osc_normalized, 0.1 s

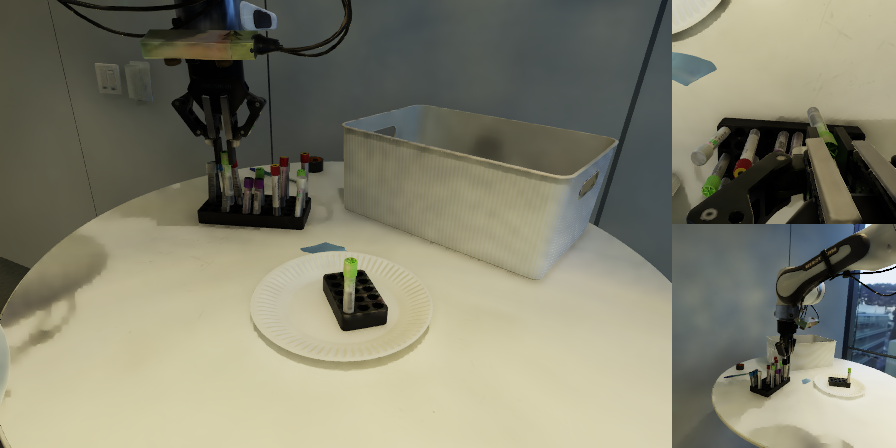R 489 49 137, 1 -2 -100, -35 94 -2, 15. Camera -57 -355 346, 83 34 -44, 39 -92 3

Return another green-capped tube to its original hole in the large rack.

[0.013, 0.034, -0.004, -0.002, -0.002, 0.010, 1.00]
